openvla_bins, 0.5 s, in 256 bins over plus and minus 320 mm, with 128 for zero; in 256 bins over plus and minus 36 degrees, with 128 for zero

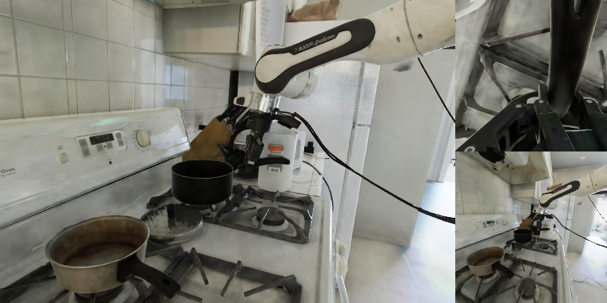R 62 46 800, -22 95 21, 10 23 -97, 25. Camera 339, 7 -97 -23

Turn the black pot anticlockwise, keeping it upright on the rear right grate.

128 128 128 128 128 129 251
